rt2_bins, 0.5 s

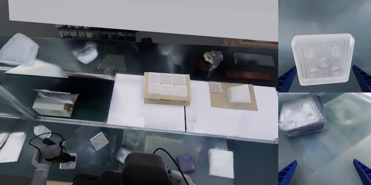R 214 -34 30, 44 69 -58, 81 -58 -8, 103. L 165 495 26, 1 -9 -100, 13 -99 9, 103. Camera 25 0 1352, 49 3 -87, 9 -100 2

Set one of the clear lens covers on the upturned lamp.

0 134 84 138 102 157 103 0 128 127 123 128 128 128 0
